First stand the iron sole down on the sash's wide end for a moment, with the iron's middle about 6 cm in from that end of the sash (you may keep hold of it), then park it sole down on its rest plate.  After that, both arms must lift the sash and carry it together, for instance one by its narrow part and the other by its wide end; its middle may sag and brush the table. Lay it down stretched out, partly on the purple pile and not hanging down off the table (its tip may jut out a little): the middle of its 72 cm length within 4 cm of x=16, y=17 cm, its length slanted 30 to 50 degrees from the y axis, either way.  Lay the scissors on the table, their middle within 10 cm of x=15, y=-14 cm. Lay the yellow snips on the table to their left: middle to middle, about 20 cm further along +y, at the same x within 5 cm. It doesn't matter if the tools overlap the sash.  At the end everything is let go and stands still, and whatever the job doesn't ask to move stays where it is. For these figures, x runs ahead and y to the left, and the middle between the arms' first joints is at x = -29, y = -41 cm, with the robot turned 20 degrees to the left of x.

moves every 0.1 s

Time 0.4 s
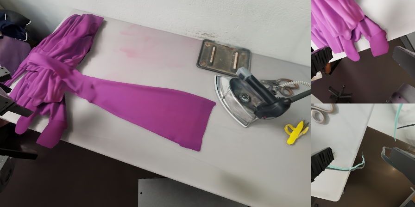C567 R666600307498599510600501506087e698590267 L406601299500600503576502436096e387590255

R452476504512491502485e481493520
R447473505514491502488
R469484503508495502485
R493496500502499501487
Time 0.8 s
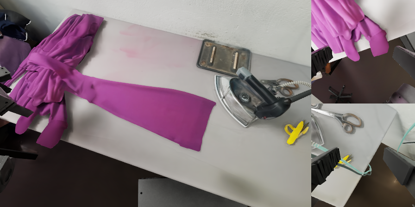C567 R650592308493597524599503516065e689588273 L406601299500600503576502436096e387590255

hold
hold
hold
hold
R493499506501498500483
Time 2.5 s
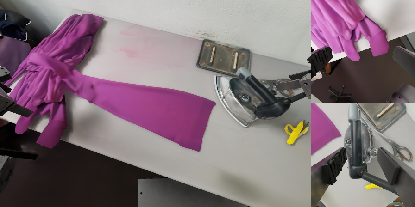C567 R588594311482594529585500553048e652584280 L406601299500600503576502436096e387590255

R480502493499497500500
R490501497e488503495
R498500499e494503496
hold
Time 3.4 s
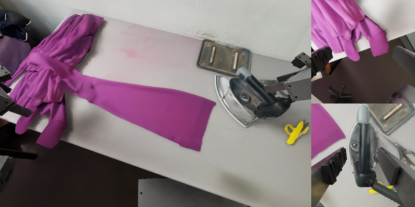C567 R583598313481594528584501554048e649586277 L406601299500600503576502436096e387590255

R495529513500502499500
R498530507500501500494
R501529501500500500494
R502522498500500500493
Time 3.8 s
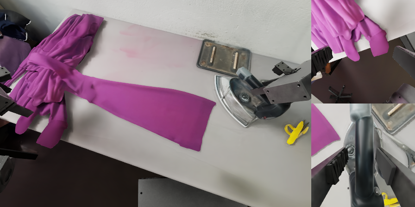C567 R582611315481594529585501553041e652591273 L406601299500600503576502436096e387590255

R502516497499500499494
R502511498
R502507498e501506493
R501504499e500505494
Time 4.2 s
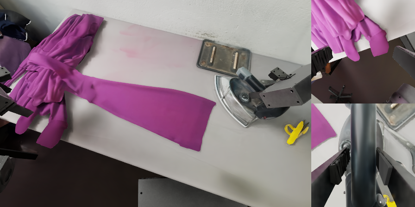C567 R583615314482594528585500553038e654593270 L406601299500600503576502436096e387590255

hold
hold
hold
R500500500500500500463
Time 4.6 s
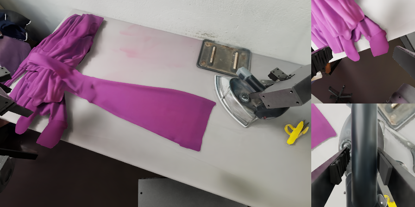C567 R582615314482594528585500553035e654593270 L406601299500600503576502436096e387590255

R500500500500500500463
R500500500500500501469
R500500500500500501469
R500500499500500500470
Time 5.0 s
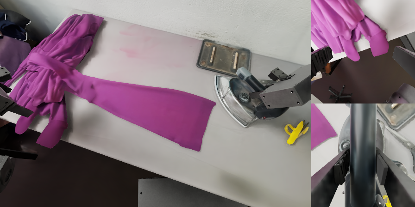C567 R582615314482594528585501553032e654594270 L406601299500600503576502436096e387590255

hold
hold
hold
hold
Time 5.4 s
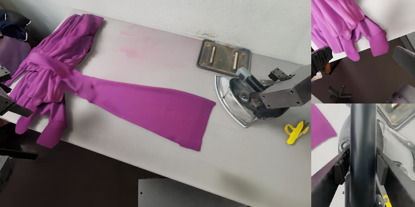C567 R582615314482594528585501553032e654593270 L406601299500600503576502436096e387590255

hold
R500494500
R500489500
R498484501
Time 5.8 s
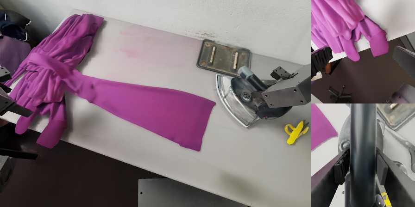C567 R583612314482594528585500553032e652592271 L406601299500600503576502436096e387590255

R496482500
R489486497501498500490
R484490495501497500490
R475494491500496501490
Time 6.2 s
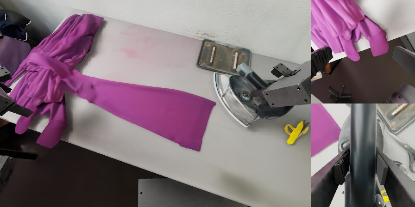C567 R577607312482594528583500555032e647589273 L406601299500600503576502436096e387590255

R468498488500495501490
R463499485500493500490
R459499484500493500490
R457499484500493500490
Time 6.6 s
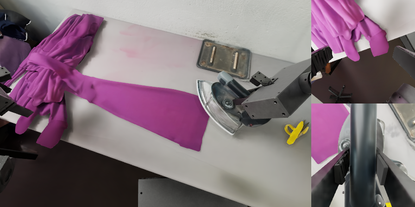C567 R561607305479594526578500563032e636587271 L406601299500600503576502436096e387590255

R458499483500493500490
R459498484500493500490
R460498484499493500490
R466499486500494500490e474494488
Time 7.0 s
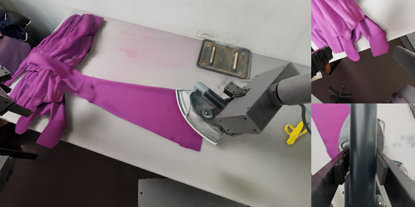C567 R544607297478595523572500570032e624583268 L406601299500600503576502436096e387590255

R472500489500495500490e478496488
R480505492499496501490
R488509495
R495512497
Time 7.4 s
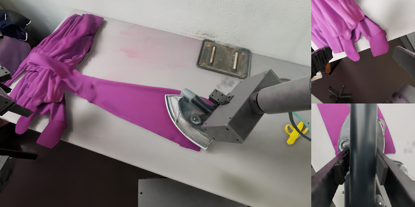C567 R537610294476595521569501573032e619583264 L406601299500600503576502436096e387590255

R498514499
R500512500
R500508500
R500504501
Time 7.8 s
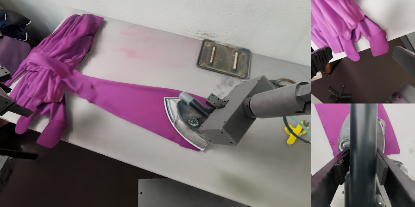C567 R537615294476595521569501573032e620585263 L406601299500600503576502436096e387590255

hold
hold
hold
hold
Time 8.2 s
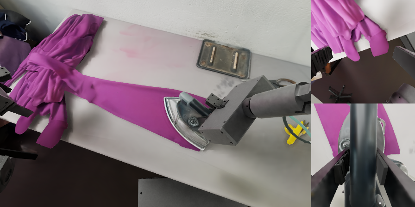C567 R537615294476595521569501573032e620585263 L406601299500600503576502436096e387590255

hold
hold
hold
R499500500
R499502500
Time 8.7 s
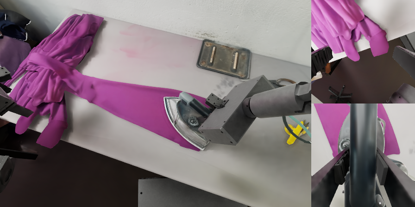C567 R536615294476595521569501573032e620585262 L406601299500600503576502436096e387590255

R500502500
R500502500
hold
hold
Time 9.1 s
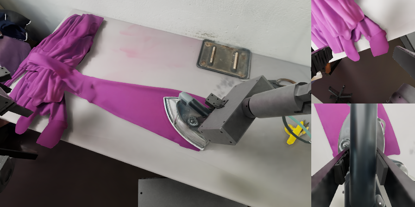C567 R536615294476595522569501573032e620585262 L406601299500600503576502436096e387590255

hold
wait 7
R501495499
R501490499
R499486500
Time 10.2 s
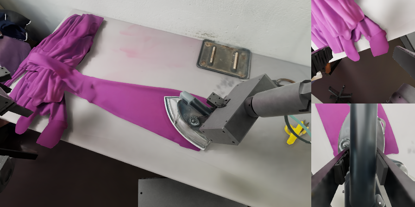C567 R537613294476595521569501573032e620584263 L406601299500600503576502436096e387590255

R499484501
R501483504500499500490
R504484507
R509490515501498500490
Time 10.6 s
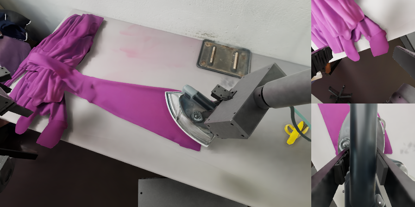C567 R538606296476595521567501574032e619581267 L406601299500600503576502436096e387590255

R513496522501497500490
R518499529500497500490
R521500534500496500490
R524500537500496500490e516498511
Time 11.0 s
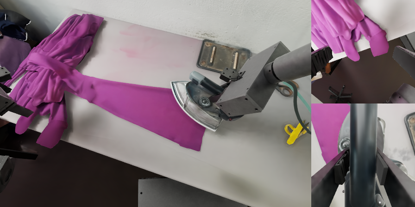C567 R546606310475595520562500578031e626580273 L406601299500600503576502436096e387590255

R525500538500496500490e515498510
R524500538500496500490
R524499539500495500490
R524499538500495500490
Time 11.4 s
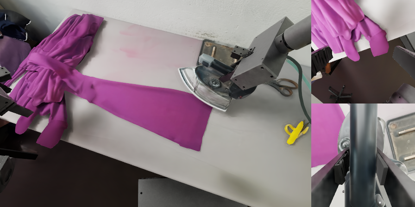C567 R556606327473595518556500583032e633577279 L406601299500600503576502436096e387590255

R525500538500496500490
R525500538500496500490e510492510
R524499538500496500490e507490509
R523499537500496500490
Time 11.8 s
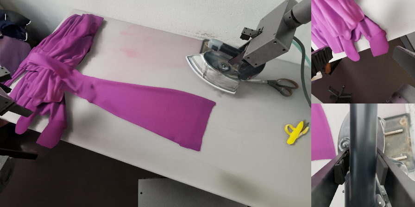C567 R566606344472595516550500586032e638573285 L406601299500600503576502436096e387590255

R524499537500495500490
R521499533500496500490
R519499529500497500490
R514502521e499492504
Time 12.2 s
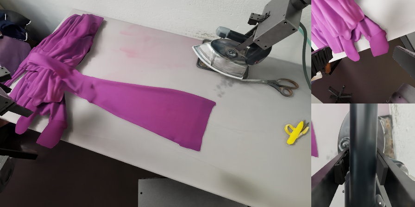C567 R574606358471595514545500589032e642567290 L406601299500600503576502436096e387590255

R510505515500498500490e495496500
R503509506
R501513502
R500512500
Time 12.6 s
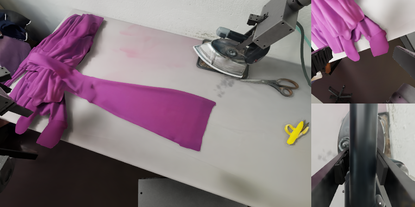C567 R576610361471595514544500590032e641567290 L406601299500600503576502436096e387590255

R500508499
R500504500
Re495501498
R499500500500500500514e495501498
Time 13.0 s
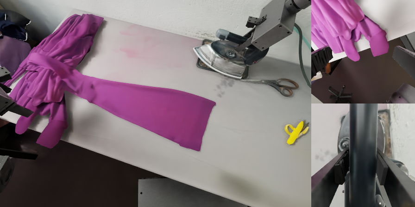C567 R576612361471595514544500590035e641568289 L406601299500600503576502436096e387590255

R498500499500500500507
hold
hold
hold
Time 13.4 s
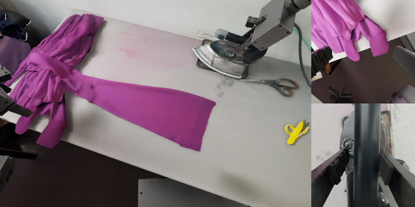C567 R575612361471595514544500590039e640568289 L406601299500600503576502436096e387590255

hold
hold
hold
hold
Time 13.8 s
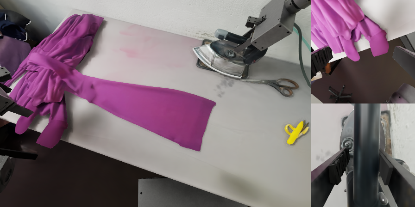C567 R576612361471595514544500590039e640568289 L406601299500600503576502436096e387590255

hold
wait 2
R498492501 L503500502501496500500
R496483502 L505500503502492500500
R497469502 L509500505503487500490
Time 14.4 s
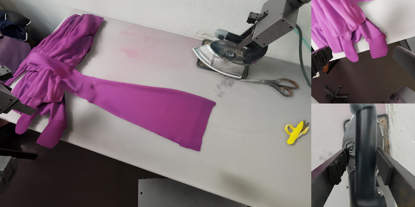C567 R575606361471595514544500590039e639566290 L408601300500600505582503443093e389590256

R498459501 L512500507503482501490e503499503
R496461496500504501500 L516501509504477501486e506499503
R494466490500508501500e484494497 L517501511506473501488
R487479476500517500500e476508486 L520502511506472501486
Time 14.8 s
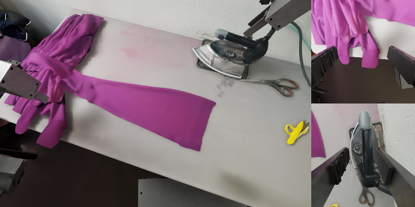C567 R573591357473595517554501584039e634562290 L415601305495599511598508479074e395591257

R480490463499524500500 L521504511506471500489
R476502454498528499506 L521506511506471500488
R473508450499532499506 L520507510506472501490
R472517449499532500500 L521509510506472501490e524504499
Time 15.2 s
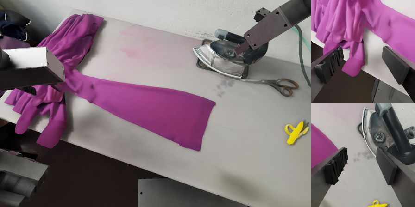C567 R564592337484595525587501550044e621570277 L423604310487598517596509526058e408594258

R473524449498532500500e463522455 L521511511506471501492
R473529450498531500500e465519454 L520513511506471501492
R473532451498529500500 L520515510506471500493
R475532453499528499500 L519517510505472500495
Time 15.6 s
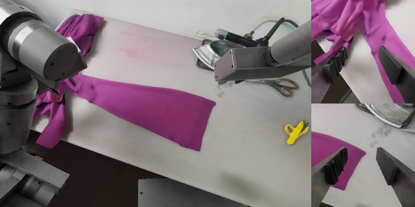C567 R553605316498596528600501503044e608578258 L431610316477596518574505567048e420596257

R474533453499528499500 L520519509505473501500
R477529458498525500500e483502474 L517519508505477501500
R481524465498521500500e489500484 L514517506504481500500
R488516478500514499500 L509512504502486500500
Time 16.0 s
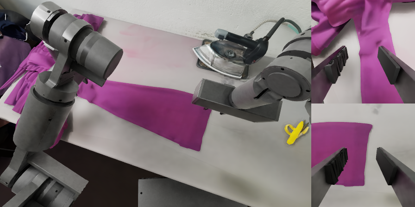C567 R545616299508597525594501467044e601579247 L437617320470594515547501588047e430597255

R492511484499509500500 L506508503501492500500
R496505492499505500500 L503503501501496500500
R499500498e502500505
Re504501506
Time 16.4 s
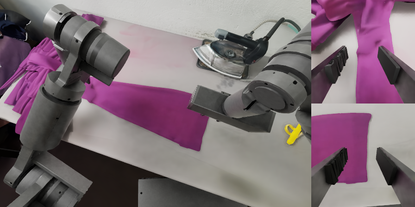C567 R543618296510597523592500461044e600579245 L438619320469594515543500590047e432597254

hold
hold
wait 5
R500508500497500502500 L498507501
R500515499493500503500 L496514501
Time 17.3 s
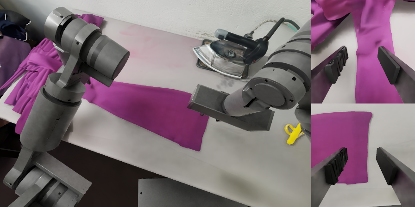C567 R543621296508598520592500461044e601579246 L438621320469594515543499590047e431598253

R501525498487500505500 L492524501
R500532497483499508500e516504518 L490531502
R501530498488500505500e516505515 L490528501
R503525502495501502500 L491523501
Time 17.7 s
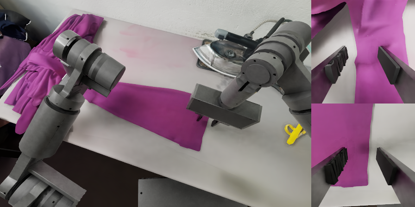C567 R543633295500600501592500462044e606581251 L434632321469594515543499590047e427601249

R501518500 L494517501
R501513499 L496513501
R500507499500500500460 L498507501500500500460
R500501500500500500460e503500504 L499501500499500500460
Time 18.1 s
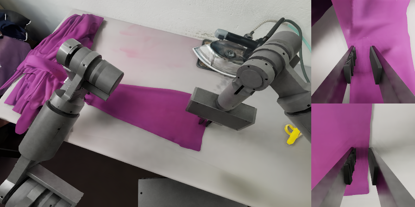C567 R543637295499600500592501462014e607582251 L433637322469594515543500591016e425602247

R500500500500500500482e503499505 L499500500499500500480
R501500501500500499492 L500500500500500500489
R501500500500500500492 L500500500500500500490
R501500500500501500492 L500500500500500500490
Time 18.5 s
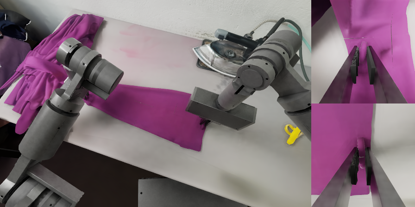C567 R543637295499600500593501462009e608582252 L433637322470594514543500590011e425602247

hold
hold
hold
hold
R498493501 L501493500
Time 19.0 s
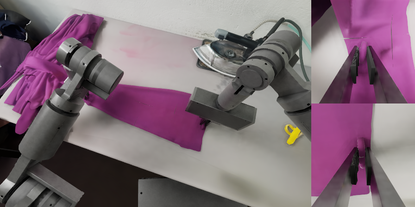C567 R543637295500600500592500462009e607582252 L433636322470594514543500590011e425602248

R497486501 L503486499
R496476501 L504476499
R495469501 L504469500
R494466500500501501492e497487512 L502466505501502500490
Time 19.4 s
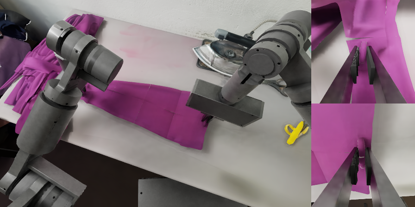C567 R542626295500600499592500461009e604577254 L434625321469594514543501590011e427599252

R493465498500502502492e497488512 L499465509
R484471495502507504492 L494470522500507500490
R473477490502512507492 L491476535501513500490
R467487487501513508492 L489485538501514500491
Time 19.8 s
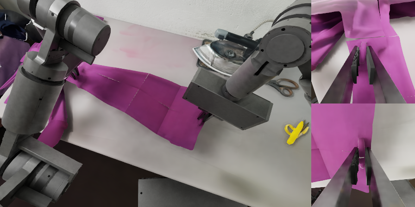C567 R533614292492600502585508448009e601574254 L431614332472594519556500583010e424592262

R465495486501514507492 L489492540500514500491
R464497486501514507492e491497491 L490495538500514500491
R463499487501513508492e493497493 L491496536500513500491
R463500490501513507492 L494498535500513500491
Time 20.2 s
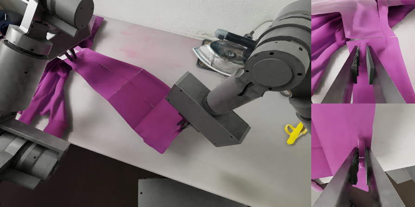C567 R517614286481598506570518431009e596572249 L427612349477594525573500569010e418586269

R461500490501513507492 L495498535500514500491
R458503490501514508492 L496501534500514501491
R457508491501514508492 L497504534500515501491
R468516495501510505492 L498510525500511500491
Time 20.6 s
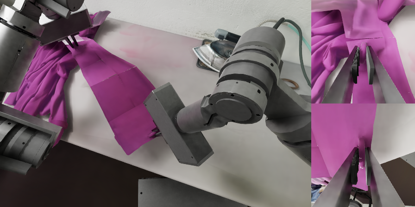C567 R499617282472595512551526418009e593569247 L425614364483594529586500551010e414580274

R478521498501507503492 L499515516500507500491
R488524499501504502492 L500518508500504500491
R498526501 L500519502
R501527498 L499520501
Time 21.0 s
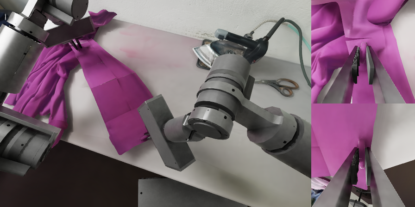C567 R494627281470594515546528416009e593569248 L425622367484594530589500546010e413581274

R501525498 L499519501
R501519498 L499514500
R502514498 L499510500
R501507499 L499505500
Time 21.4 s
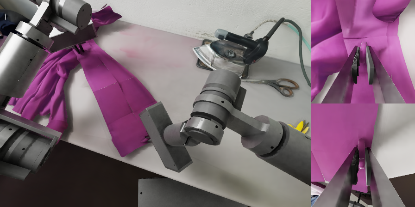C567 R494635281470594515546528416009e594571247 L425627368484594530589500546010e413582272

hold
R500500500500501500518 L500500500500500500527
R500500500500501500518 L500500500500500500527
R500500500500500500506 L500500500500500500511
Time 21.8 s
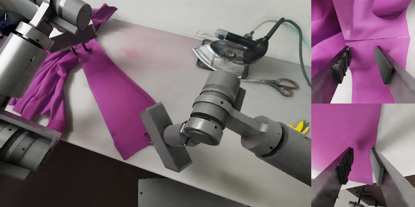C567 R495635281470594515545528415026e594571247 L425627368484594530589500546036e413582272

hold
hold
hold
hold
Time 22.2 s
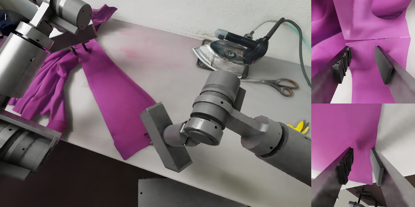C567 R494635281470594515545528415026e594571247 L425627368484594530589500546036e413582272

hold
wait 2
R500491500 L500492500
R501483499 L501483500
R507475501 L500470498
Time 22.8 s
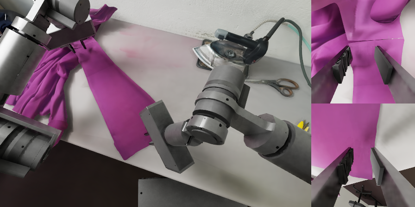C567 R495629280470594515546528415026e595572248 L425622367484594530589500547036e413581273

R513469503499502500500 L499460495
R528480506498505500500 L496461485501501500505
R540490510497506500500 L491465474500501500505
R551498513496507500506e536526516 L485475460500500500510
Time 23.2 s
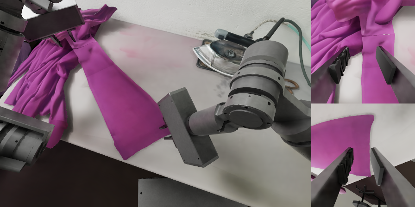C567 R510622284472595513539524411028e603578252 L422606357484594530589501546044e410580273

R559500513496509500506e541528516 L481483449501500500509
R561502515496509499500 L479488447500500499511
R560501515495509500500 L479489447500500499509
R561500515495509500506 L482490453500500500508
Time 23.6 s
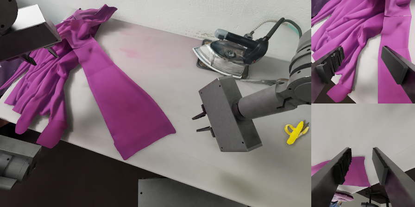C567 R536621290474596510527517405034e620588258 L414600334484594530589500546061e402588264

R560501514496509499506 L485492461500500500507
R561501516496509499500 L490494472501500500505
R560501518496509500500 L494497483
R559500522496509500505 L496498492
